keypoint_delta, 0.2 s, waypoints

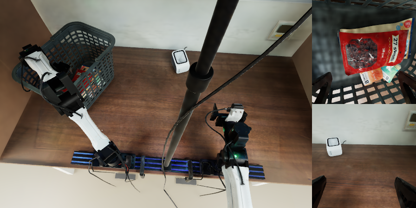R 328 742 413, 8 12 99, 100 0 -8, 95. L -449 757 568, 12 95 28, 42 -30 85, 96. Camera 913, 1 87 50, 100 -1 0

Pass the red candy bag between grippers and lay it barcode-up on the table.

R500500500496500500504500500 L498504505504496504512502502
